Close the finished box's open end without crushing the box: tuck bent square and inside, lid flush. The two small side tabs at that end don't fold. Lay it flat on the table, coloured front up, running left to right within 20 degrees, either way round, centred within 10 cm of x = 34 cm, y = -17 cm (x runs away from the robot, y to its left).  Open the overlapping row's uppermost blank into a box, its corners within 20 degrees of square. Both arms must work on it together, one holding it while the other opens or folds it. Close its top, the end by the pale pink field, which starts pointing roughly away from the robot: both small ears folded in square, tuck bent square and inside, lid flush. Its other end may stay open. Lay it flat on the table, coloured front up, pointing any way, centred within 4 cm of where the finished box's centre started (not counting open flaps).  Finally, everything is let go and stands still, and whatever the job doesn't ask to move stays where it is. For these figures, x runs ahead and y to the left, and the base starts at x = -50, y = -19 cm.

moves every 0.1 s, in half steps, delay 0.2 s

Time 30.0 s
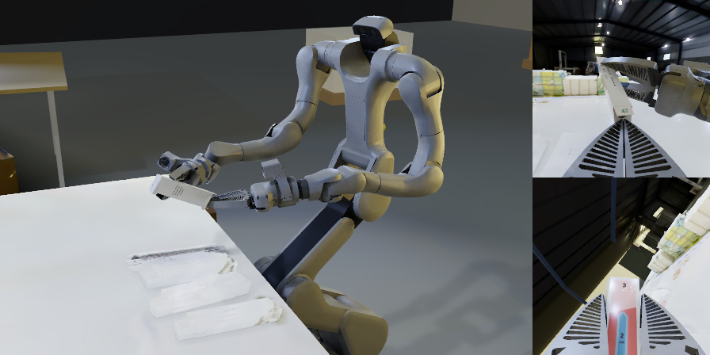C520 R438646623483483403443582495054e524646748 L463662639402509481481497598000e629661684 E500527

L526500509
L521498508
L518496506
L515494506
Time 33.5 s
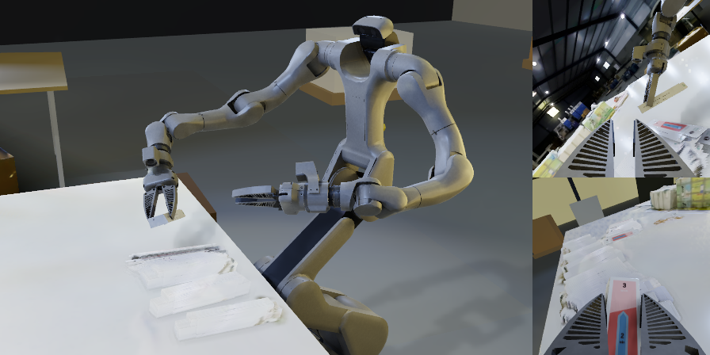C520 R429681648515548414403525498054e491631760 L483652627402509519519575564029e639641653 E500527

R486518519514490518500 L500504497
R485512517511494513500e487490511 L498504499
R486524522515492516500e489492512 L498504499
R479516522513492519500 L498504499
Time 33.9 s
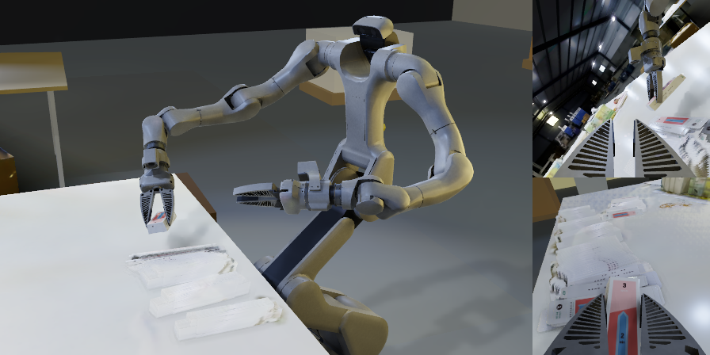C520 R426687653514562422401511491054e489627760 L484651626403510521520579558029e638639650 E500527

R485506511506494512500
R491508509506496509500
R493512510509496509500
R493512510509496509500
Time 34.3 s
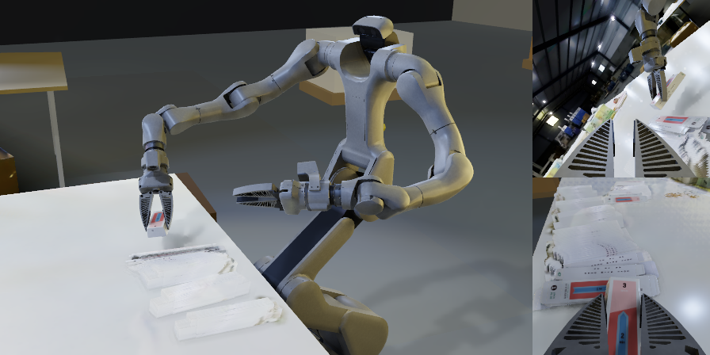C520 R424691656511568428401502487054e487626761 L484652626403510521521579558029e638639650 E500527

R493510510507496507500
R494508508505496506500
R493508510504496508500
R493510510506496509500e492496511
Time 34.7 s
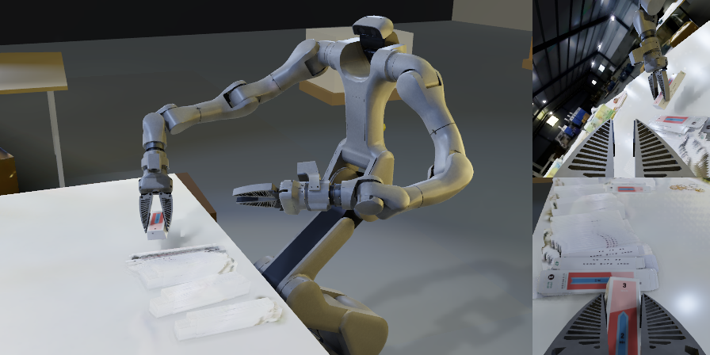C520 R423693658510572432401498484054e487626761 L484652626403510521521579558029e638639650 E500527

R495510506505496506500e492494511
R490496503
R490490500
R496496499
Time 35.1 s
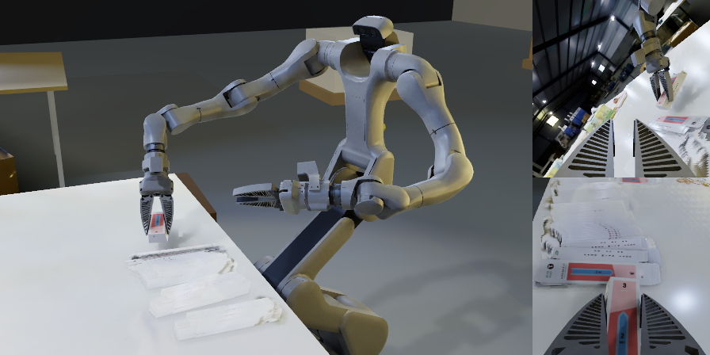C520 R423696660509575435402495481054e486625763 L484652626403510521521579558029e638639650 E500527

R500496497
R500496497
hold
hold
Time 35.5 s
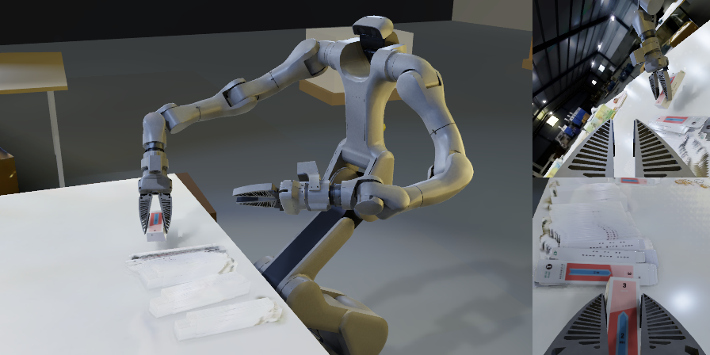C520 R422695660509575435402494481054e486625763 L484652626403510521521579558029e638639650 E500527

hold
R493514500
R489522502
R488520499
R490516497
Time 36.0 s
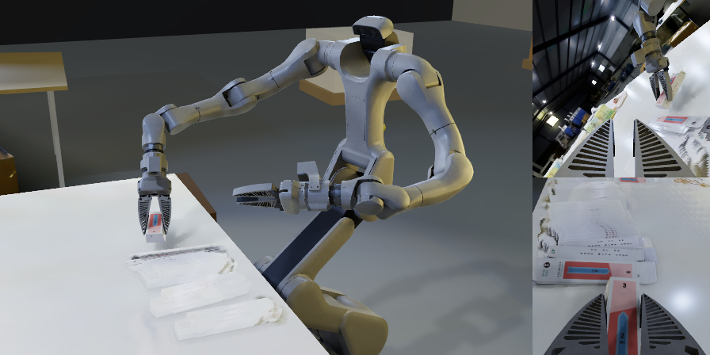C520 R421697660508575435402495481054e486624761 L484652626403510521521579558029e638639650 E500527

R494508498
R498506496e501494491
R498510499
R492504501
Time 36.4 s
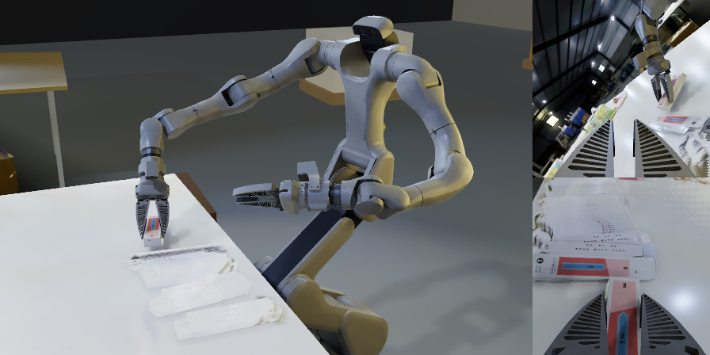C520 R420700660509575434402495481054e487621756 L484652626403510521521579558029e638639650 E500527

R498506496
R502512497
R502506497
R502502497500500500514
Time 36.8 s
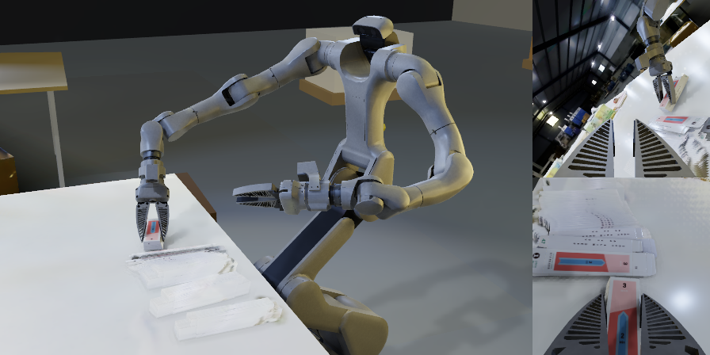C520 R419703660508575435402494482054e487619753 L484652626403510521521579558029e638639650 E500527

R501502498501500498514
R501500498500500500510
hold
hold
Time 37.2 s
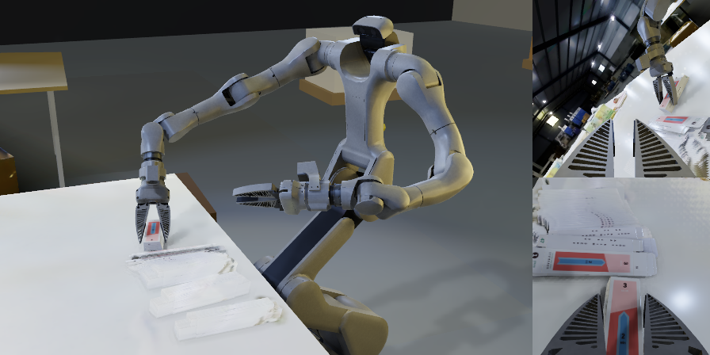C520 R420703660508575435402494482066e488619752 L484652626403510521521579558029e638639650 E500527

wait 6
R499486504
R500472507
R497464510
R498468516e478536585
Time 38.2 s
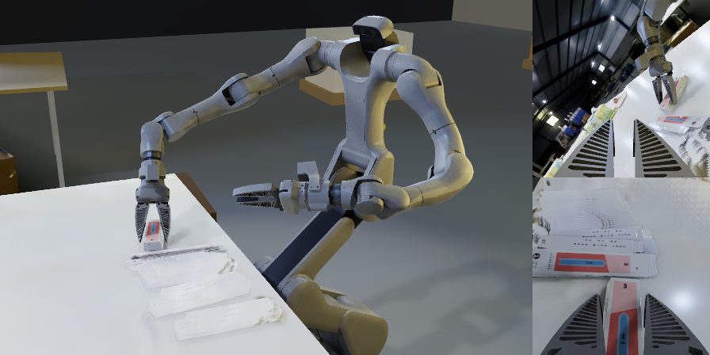C520 R420701660508575434402494481067e487619754 L484652626403510521521579558029e638639650 E500527

R501482523498516496500e489546593
R500484517496530492500
R505494516497536490515
R509498514497536490515
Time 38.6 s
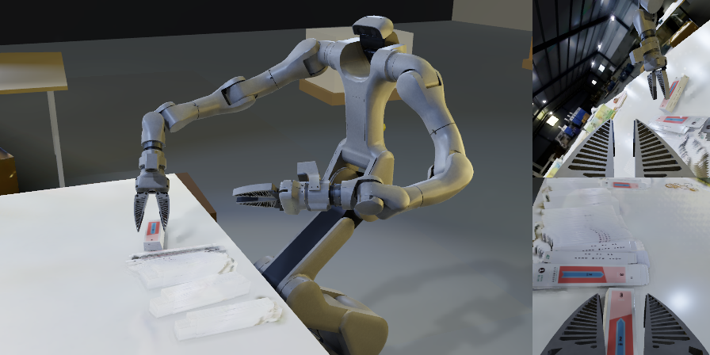C520 R419693660504573432401495489067e484625767 L484652626403510521521579558029e638639650 E500527

R516500509494534491508
R520502507494534491500
R525504503495534489500
R530504497495534489500
